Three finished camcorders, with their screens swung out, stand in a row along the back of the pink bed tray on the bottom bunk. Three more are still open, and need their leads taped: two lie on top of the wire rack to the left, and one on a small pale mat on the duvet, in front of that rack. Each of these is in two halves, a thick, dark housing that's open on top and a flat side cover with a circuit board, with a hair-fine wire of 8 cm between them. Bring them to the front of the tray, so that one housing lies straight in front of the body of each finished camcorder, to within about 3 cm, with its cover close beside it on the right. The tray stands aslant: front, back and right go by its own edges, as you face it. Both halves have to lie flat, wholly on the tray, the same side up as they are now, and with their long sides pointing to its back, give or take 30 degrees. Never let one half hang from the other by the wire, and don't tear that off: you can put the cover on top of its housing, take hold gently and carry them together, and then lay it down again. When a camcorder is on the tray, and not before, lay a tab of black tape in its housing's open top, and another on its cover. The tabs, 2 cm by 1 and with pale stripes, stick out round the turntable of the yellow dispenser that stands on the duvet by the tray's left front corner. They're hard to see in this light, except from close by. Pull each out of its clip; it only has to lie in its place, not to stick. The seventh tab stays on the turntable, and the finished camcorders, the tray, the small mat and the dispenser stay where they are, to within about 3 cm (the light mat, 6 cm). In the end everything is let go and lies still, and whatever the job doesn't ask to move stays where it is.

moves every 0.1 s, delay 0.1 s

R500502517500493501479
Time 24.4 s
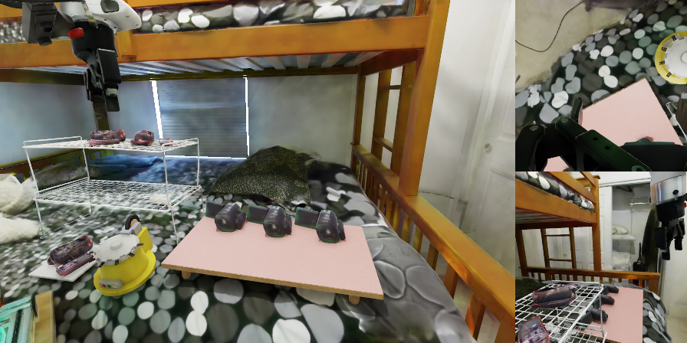C517 R427514383511597480432522570087e357456297

R499503534501487503479
R498507562502476505481
R497509583502469507490
R497512597502465509500
R496513604501463510500
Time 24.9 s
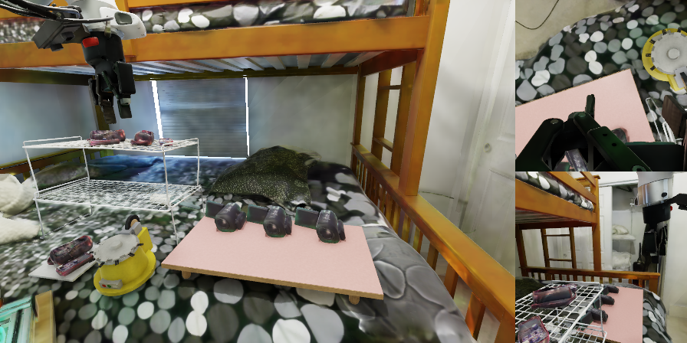C517 R426517401513598485415518549066e365452304

R497513607501462511500
R498513608501461511500
R499512608501461510500
R501511608501461509500
R501511607502461509500
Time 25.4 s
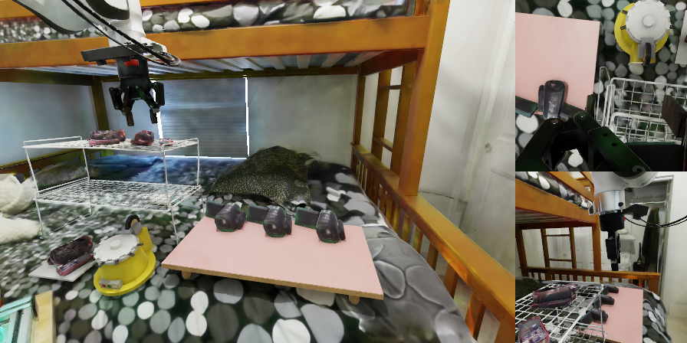C517 R423524440505600492400505499066e386450330

R501511607502461509500
R502510594502467507500
R502509581502472506500
R503505553501482504500
R503499530500490503500
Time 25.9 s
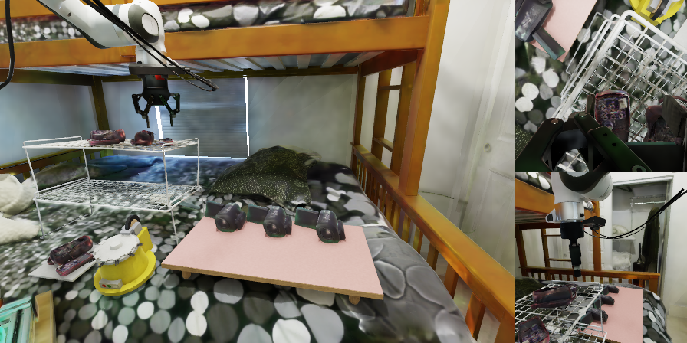C517 R422529467500600496406498465066e400455349

R503494513499495501500
R503490505499497500500
R502490502499497499500
R501492501
R501496501
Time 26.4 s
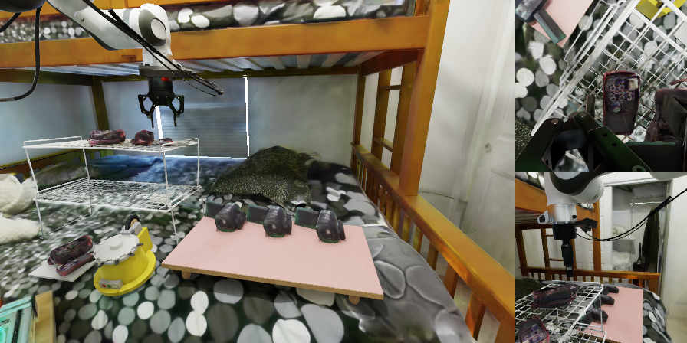C517 R423528470498600496408497461066e403459355

hold
R501502501
R501502501
hold
hold
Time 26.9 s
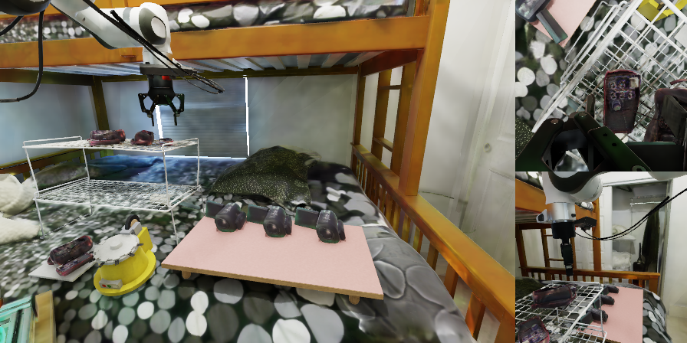C517 R423528471499600495408497460066e403459356

hold
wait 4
R503506492499500501494
R507512486498499502494
R507520485498499502500
R507526486498500503500
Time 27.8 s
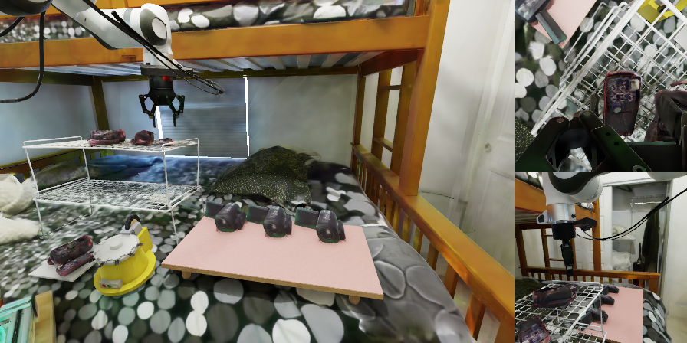C517 R424530469498600493409495459060e404459356

R504526490
R501524495
R499522499
R498521501503500501500
R498521502503501501500
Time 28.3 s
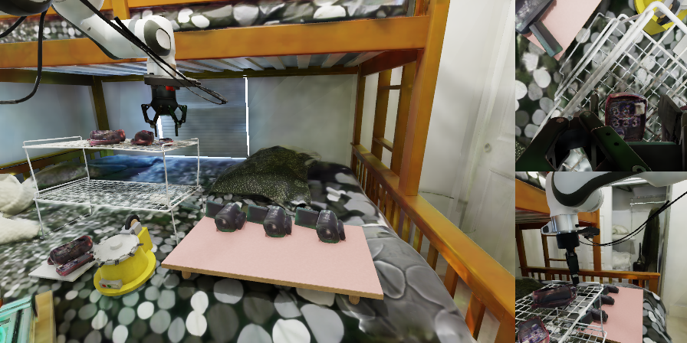C517 R424538466498599490409494459060e404459356

R499521502503501501500
R500517502503501501500
R501512502503501501500
R501508502503501501500
R502505502503501501500
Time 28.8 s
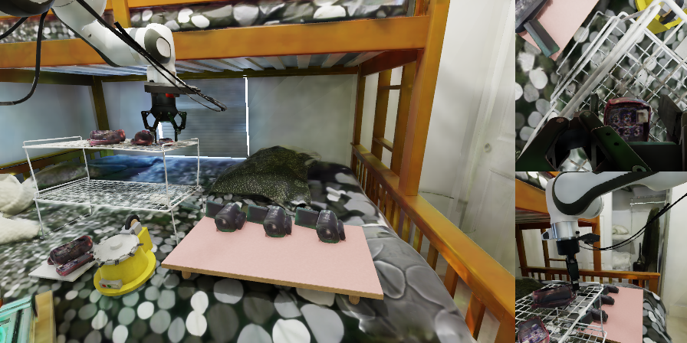C517 R424541466497599490409493459060e405459356

R502505502503501501500
R502505502503501501500
R501504501503501501460
R500502499502501501460
R499499498501501501460
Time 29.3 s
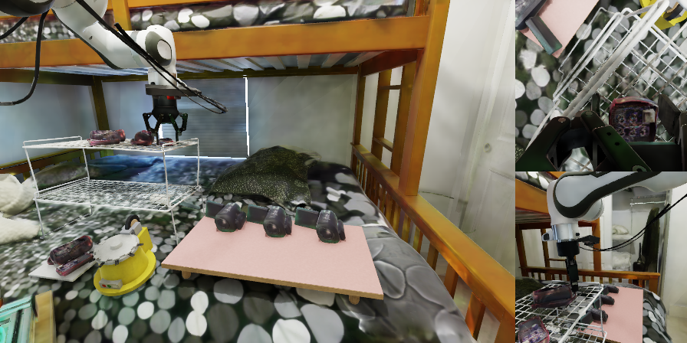C517 R425543468497600492409494460046e405459355

R499497497501500501460
R499481500500500500460
R500467503500500500460
R496459510500500500460
R492456516
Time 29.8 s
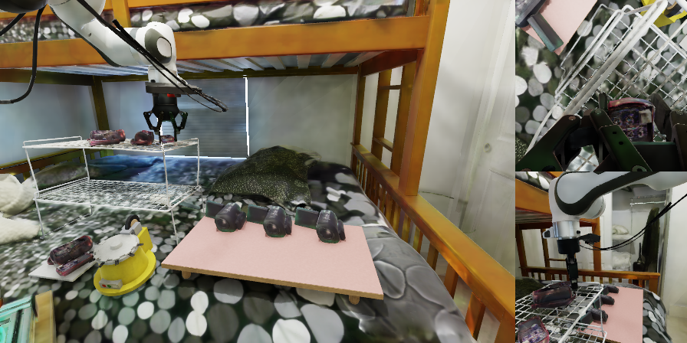C517 R425537468497600495409495460045e404459355

R491469514
R492483511497500501490
R495495508496501501490
R498502506496501501490
R499503506496502501490
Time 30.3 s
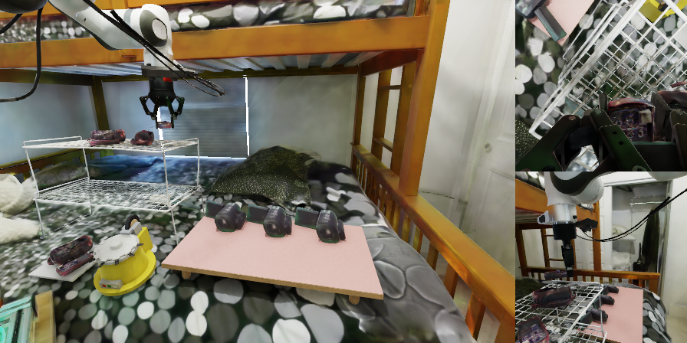C517 R423529470497600495409495458045e404459356

R500502505497502501490
R500500506
R501496506
R502494505
R502493503
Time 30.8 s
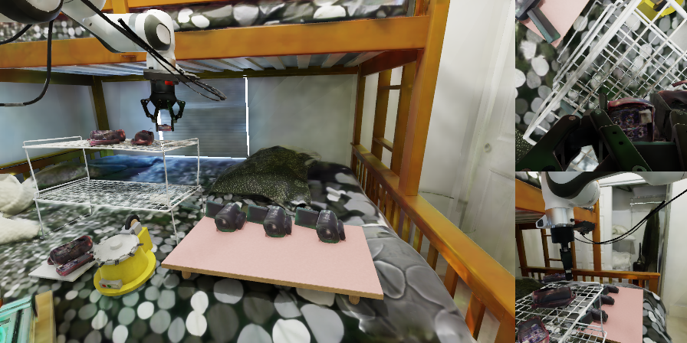C517 R423531472495600493409493460045e405461358

R501495501
R501497499
hold
R500501498
R500501498
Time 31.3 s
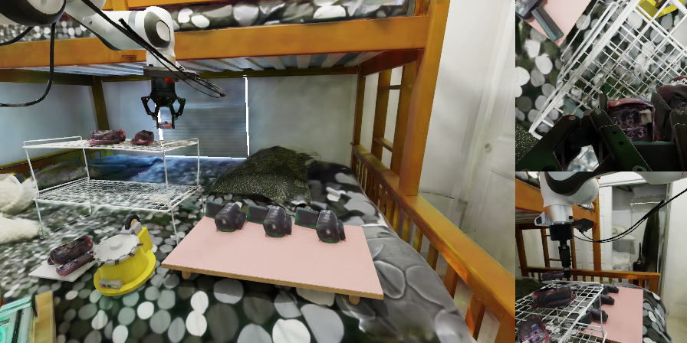C517 R423529472496600493409494460045e405461359

R500501498
R500501498
R500501498
R500501498
R500501498
R500501498
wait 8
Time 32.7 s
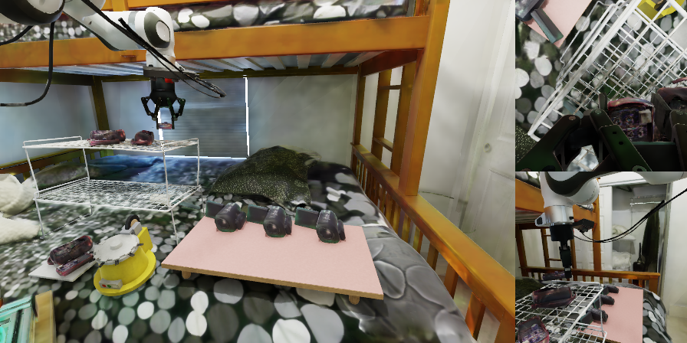C517 R423529472496600493409494460045e405461358

hold
R485498499499504500490
R471496497498508500490
R455493495496512500490
R445490492495514501490
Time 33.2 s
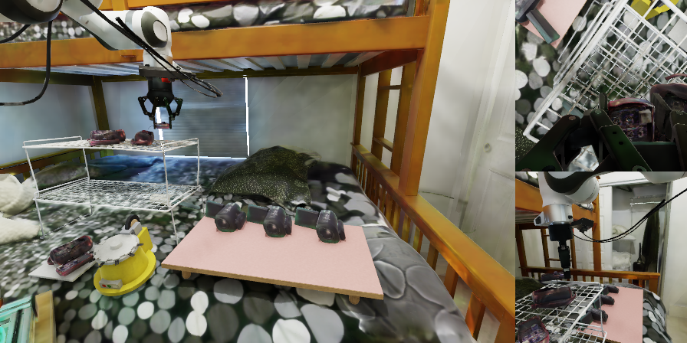C517 R418529472496600492406494466045e404461358

R451494491495512501490
R461498491495510502490
R477502493496507502490
R488505494497505503490
R493505495497503503490
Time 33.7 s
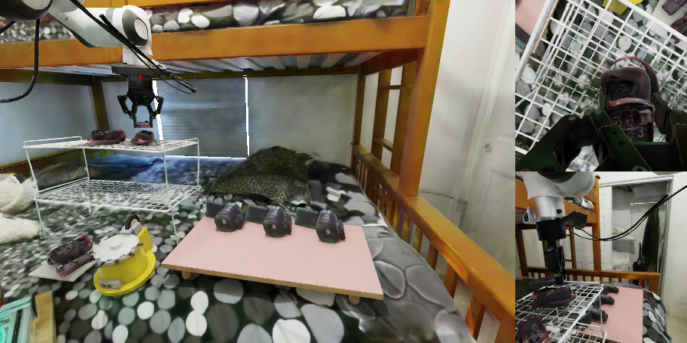C517 R405529470497599489403494476045e400460358

R495505496498502503490
R495503498499502503490
R495502499499502503490
R495501500499502503490
R496500500500502503490
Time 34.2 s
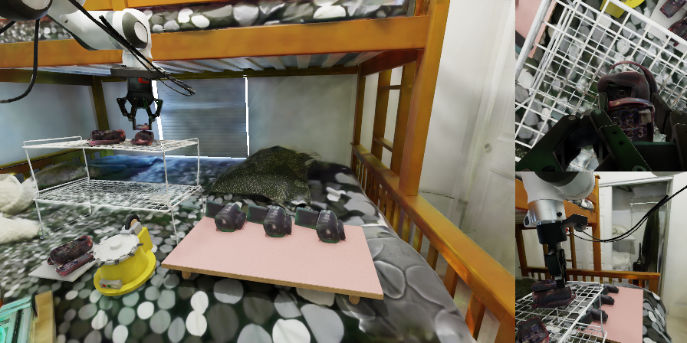C517 R405530469497599488403494476045e400460358

R496500500500501503540
R496500500500501503540
R496499501500501503540
R497499501500501503536
R499499501500501502527
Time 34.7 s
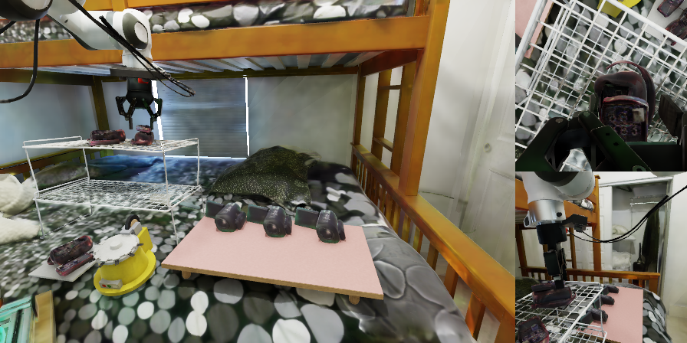C517 R404530469494599488403492477073e400460358

R499499501500501501519
R499499501500500500510
hold
hold
hold
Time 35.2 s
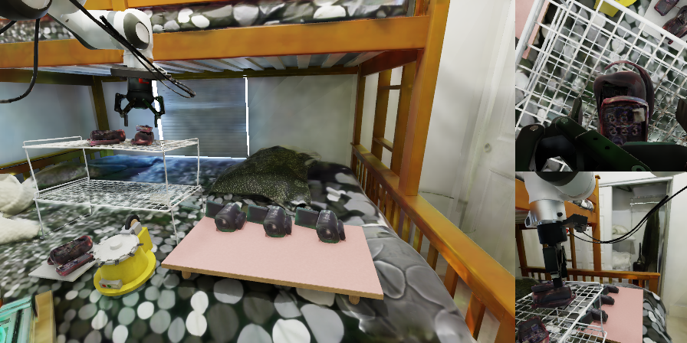C517 R403530469494599488403491478087e400460358

hold
hold
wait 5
R498505507501497500500
R495509515503495500500
R493516519504494500500
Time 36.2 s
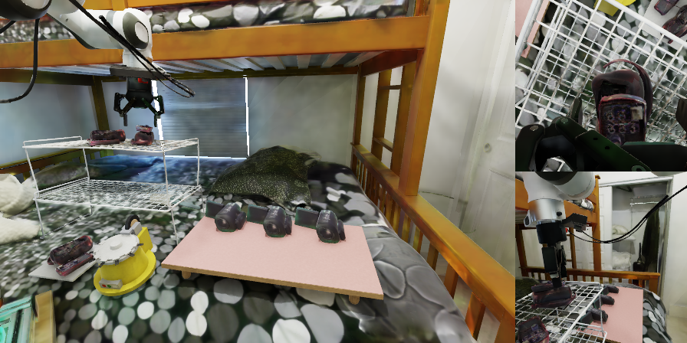C517 R402530470494599489403491477087e400460358

R493523521505493500500
R497528515504494499500
R500530508502495499500
R502529503501496498500
R503527502501497498500
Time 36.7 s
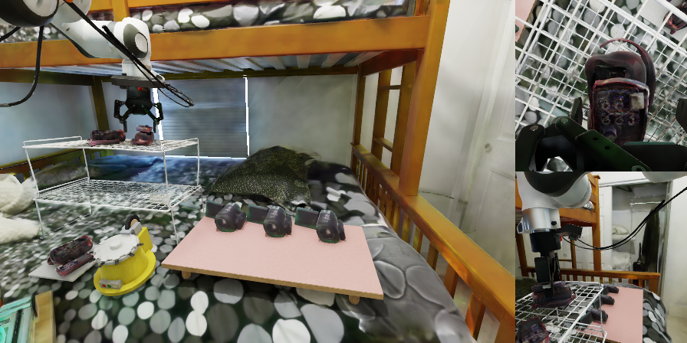C517 R400538474493599492404491473087e400461360

R504520501501497498500
R504513501501497498500
R505508501502497498500
R505506502502497498500
R505506501502497498500
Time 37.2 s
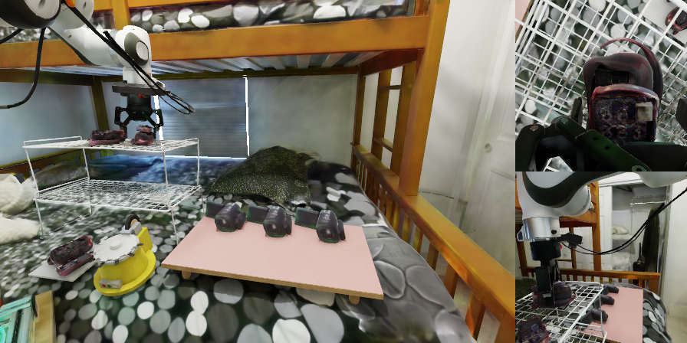C517 R399540474493599492404491473087e400461360

R505506500501497498500
R505505499501498498460
R503503499501499498460
R502500499500499499460
R500498499500500500460
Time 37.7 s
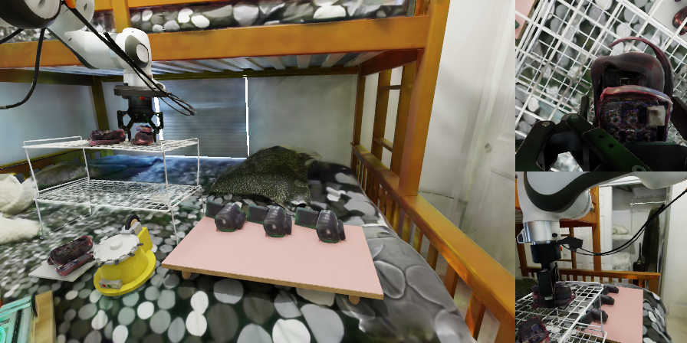C517 R400542475495600493405493471071e401461360

R500498499500500500460
R500497499500500500460
R500486500500500500460
R501474501
R501465502
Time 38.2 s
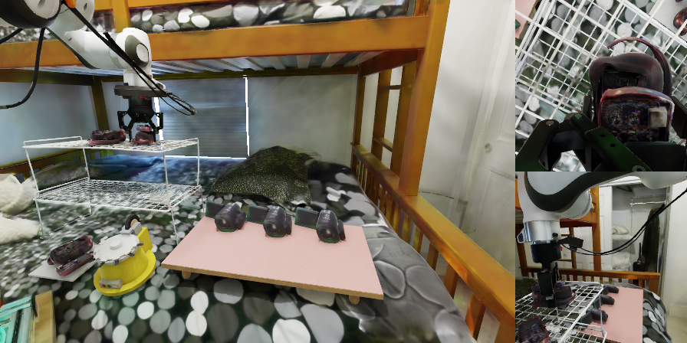C517 R401541475495600494405493471071e401461360

R501459501
R500468500
R499480499
R498491499
R497496499
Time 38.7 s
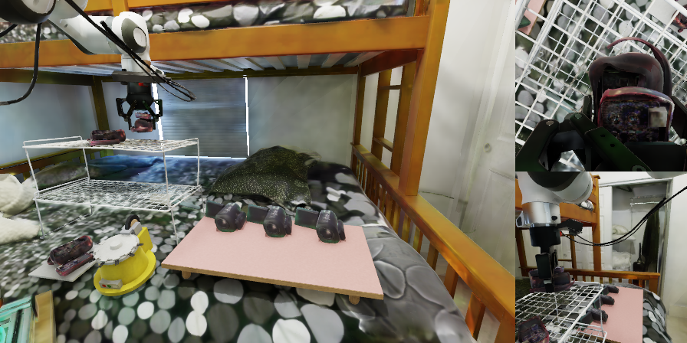C517 R402531475496600495405495471071e400460359

R497497499
R497497500
R497497501
R497498503
R498500504
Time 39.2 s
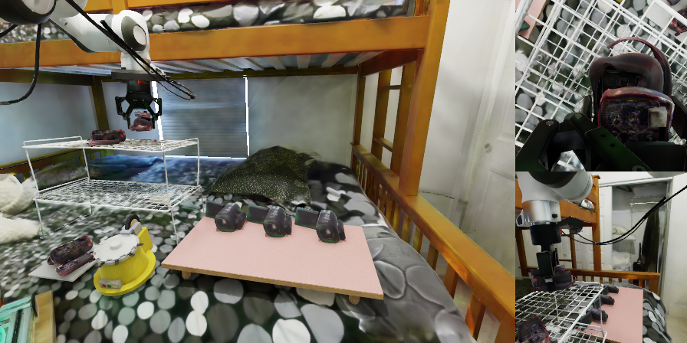C517 R402530474496600493405494471071e400461360

R498502504
R498502503
hold
hold
hold
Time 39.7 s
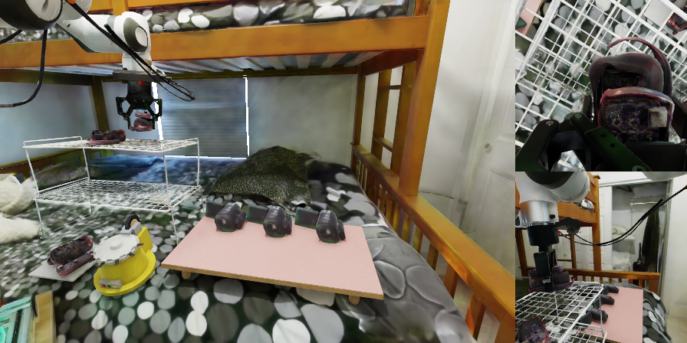C517 R401531476494600493405492470071e400461361

R501498498
R501499498
R501499498
R501499498
R501499498
R501500498
R501500498
R504490495
R508481492
R521480483500502499490
R533483475501504499490
R552491463501505500490
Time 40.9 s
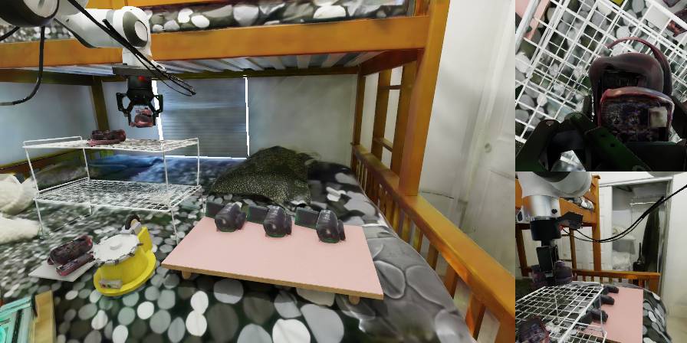C517 R407525472496600493404495474071e401459357

R565498453501506501490
R574502447501507501490
R577504447503507500490
R576508450504507500490
R574512452504507500490
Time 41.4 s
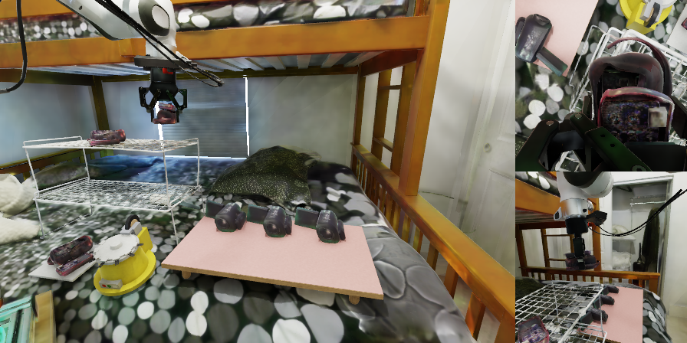C517 R438524454496600492401495484071e402455347

R573520455504506500490
R573526458505506500490
R572534462505506500490
R570540464505507499490
R568546467504507499490
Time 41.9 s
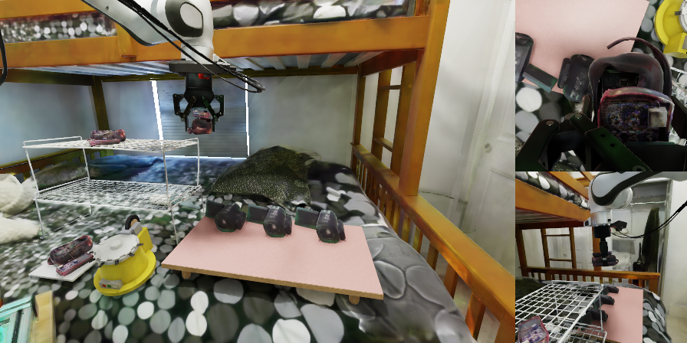C517 R468533436497600493400496495071e406453341

R567550471504506499490
R568554474504506499490
R570556476504506499490
R572558476504506499490
R574558476503506499490
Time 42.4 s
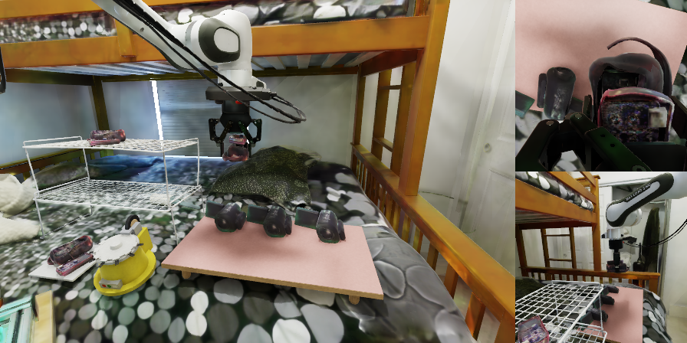C517 R491549424497600496400497505071e413456341

R575557476503506498490
R576556477503506498490
R578554478503505498490
R579554479503505498490
R581555479503505498490
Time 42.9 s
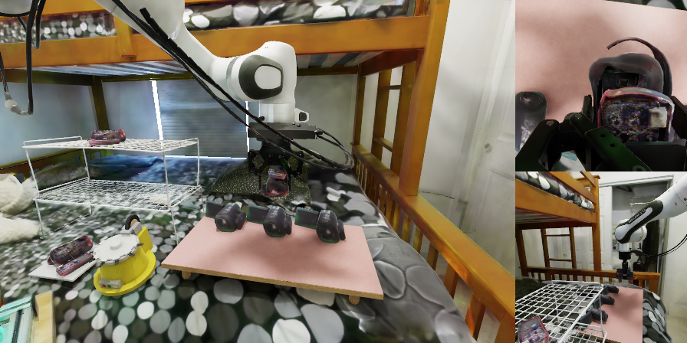C517 R517568411497600497401498515071e428464344

R581556479503506498490
R575558481503506498490
R568560484503506498490
R552559491503503498490
R539557497503501498490
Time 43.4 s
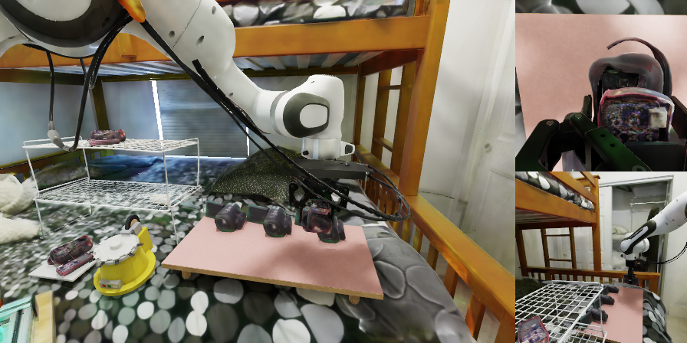C517 R541590399498600498403499525071e443478346

R525553502503499498490
R517549505503499498490
R511539506502499499490
R509531505
R509525505502499498490
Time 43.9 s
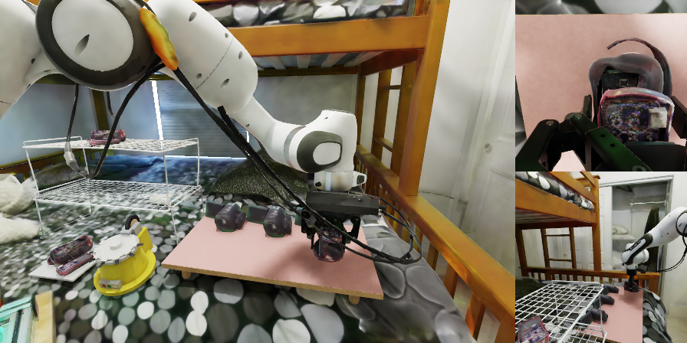C517 R545604398498600498403498525071e450487348

R508522505502499498490
R507519504502498498490
R507517504502498498490
R507515504502498498490
R507513504502499498490
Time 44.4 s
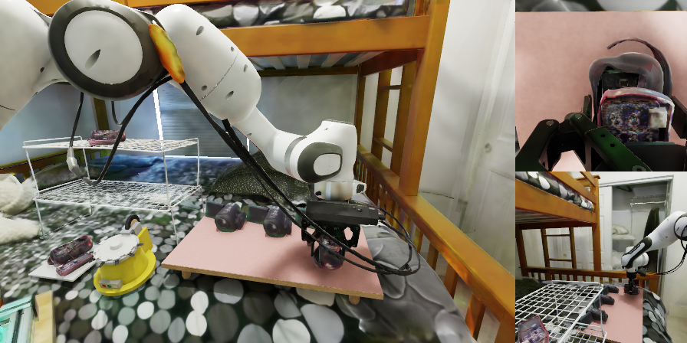C517 R545608398498600498403498525071e451490348

R506512504502499498490
R506511504502499498490
R506510503502499498490
R506510503
R506509503502499498517
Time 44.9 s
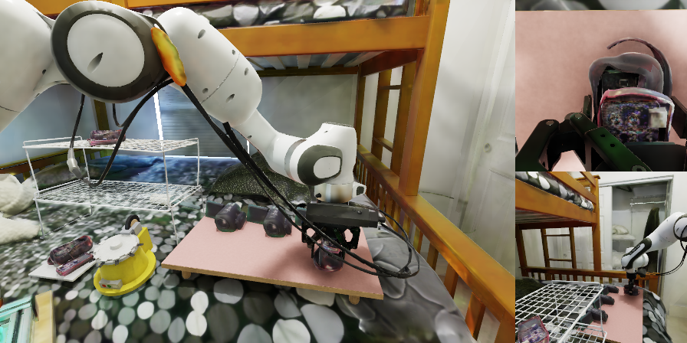C517 R545609398498600499403499525071e451490349

R506509503502499498517
R505495503502499498517
R503481501501499499511
R504472498501497500500
R505467495500495500500
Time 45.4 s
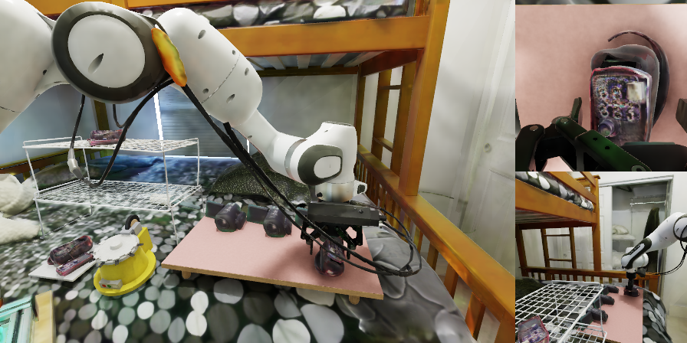C517 R548606400501600500403501524088e451490348

R501474493499496502500
R496483493499497503500
R493493495499498503500
R492498496499499503500
R492499497499499503500
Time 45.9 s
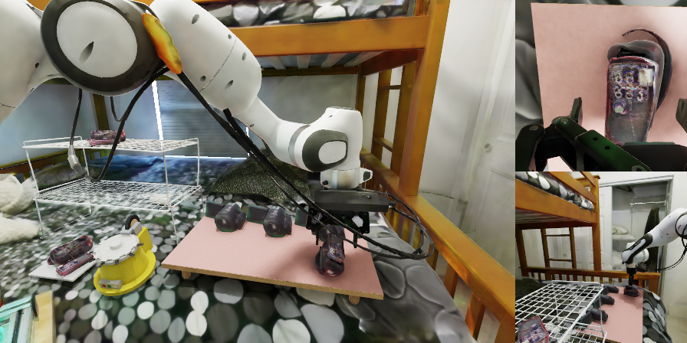C517 R550600399502600500402502522088e450488347

R492499497
R493499498
R495498499
R497497499
R498497499
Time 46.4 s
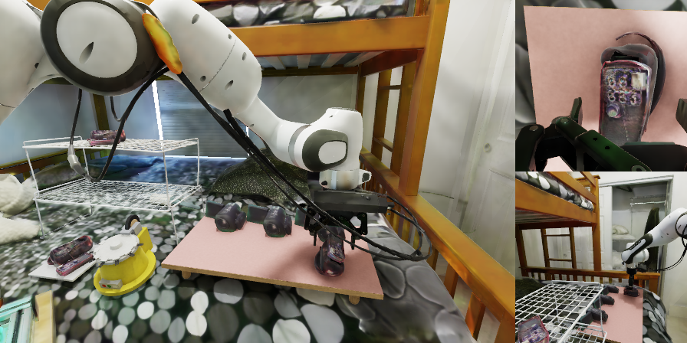C517 R548600398499600500402499521088e450488347

R499498499
hold
hold
R499501499
R499501499
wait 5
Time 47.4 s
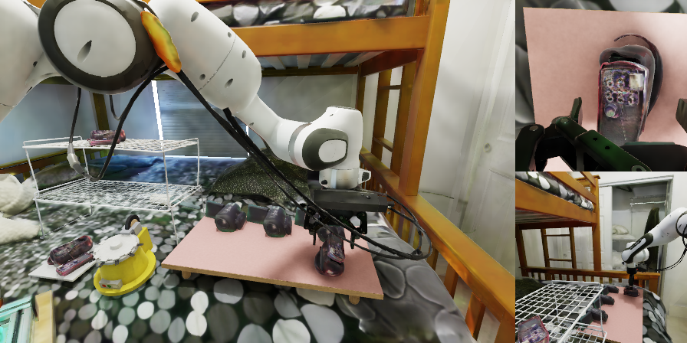C517 R548600398499600499402499521088e451489346

R502503496503501512500
R503506493504502522500
R507506495506502522500
R514509503507502514500
R514513510506501507500
R509513515505501504460
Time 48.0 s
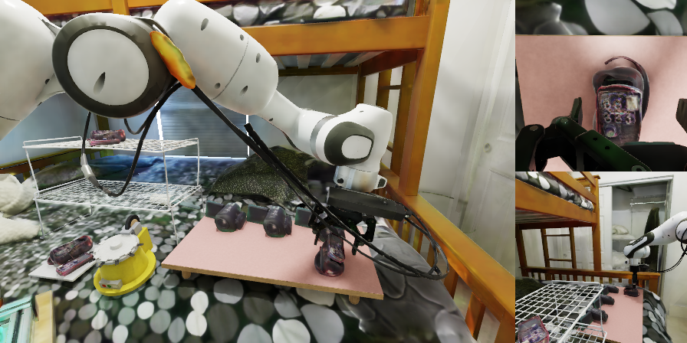C517 R547599392480598501405480522088e456495344

R505509517504500503460
R504506515503500502460
R507503511503500500460
R509500507502500499460
R509496504501501498460
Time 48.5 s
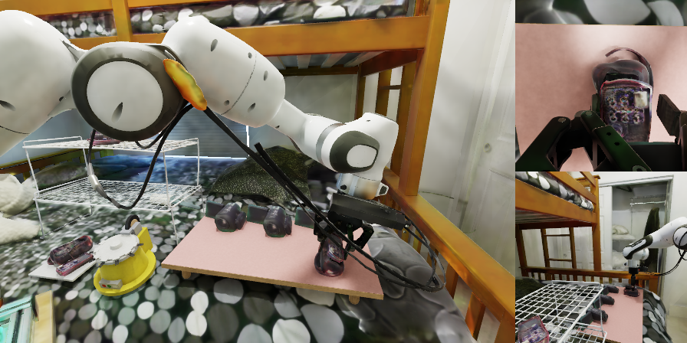C517 R547602396477597504405477522047e458500345

R508490500500501496460
R509485496498501493460
R520487490497502490460
R530490485496503487460
R537494479495504484490
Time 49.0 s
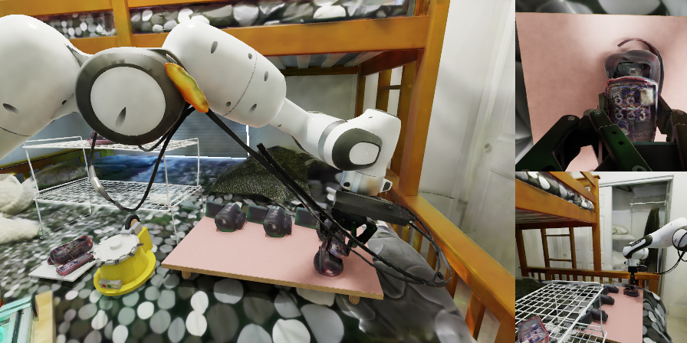C517 R553600395484599505404483523046e458501345

R541497476495504483490
R535503477494503485490
R528509481495503488490
R517515486495503491490
R511518491496503493490
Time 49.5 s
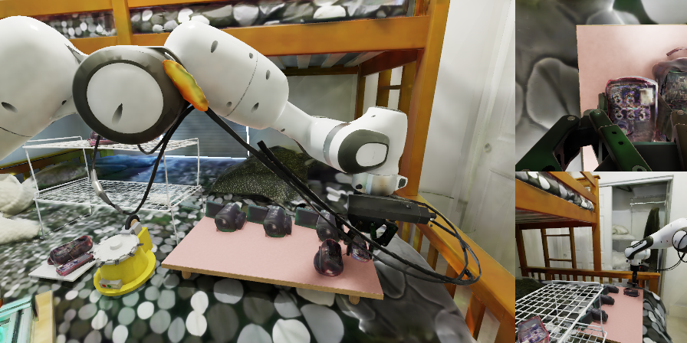C517 R563602390495600503403494525046e459503345

R507518493496502494490
R505517494497502495490
R505513493497502495490
R505509493497502495490
R505505493497502495490
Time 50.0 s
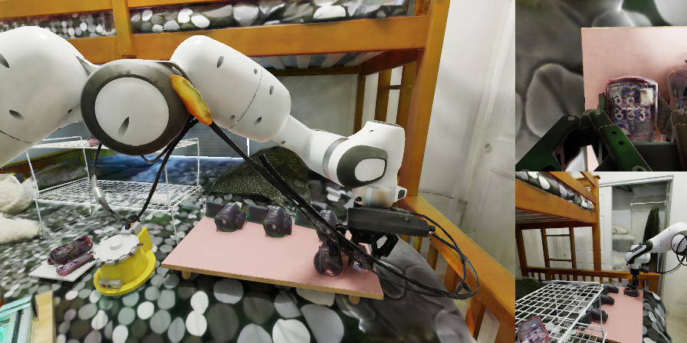C517 R563608390496600503403495525046e460505345

R505503493497502496490
R504502493497502496490
R504501493497502496490
R505501493497502495490
R505500493497502495490
